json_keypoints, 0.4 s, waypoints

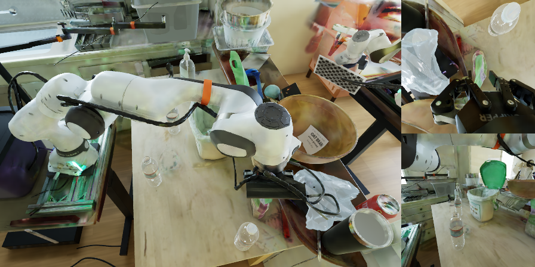R 759 -321 214, 20 -3 -98, -96 17 -20, 46. Camera 528 -599 880, 4 60 -80, 100 -7 0
{"arm": {"points": [735.1, -317.5, 331.1, 791.1, -327.0, 220.3, 727.2, -315.4, 206.9]}}

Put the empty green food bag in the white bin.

{"arm": {"points": [745.0, -320.5, 307.6, 803.0, -330.6, 197.8, 739.1, -319.3, 183.2]}}
